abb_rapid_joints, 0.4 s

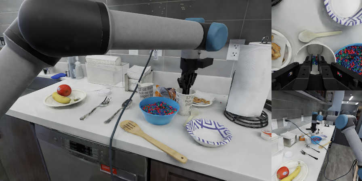R joints -200 -44 49 -95 -90 77, 795 -147 110, 0 0 -100, -99 12 0, 11. Camera 153 -386 390, 71 59 -39, 64 -77 -1
MoveAbsJ [-200.0,-43.7,48.7,-94.9,-90.2,77.1], vmax, fine, tool0;
g_MoveTo 10.9;

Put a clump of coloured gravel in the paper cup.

MoveAbsJ [-200.0,-43.5,49.5,-95.9,-90.2,77.0], vmax, fine, tool0;
g_MoveTo 0.3;
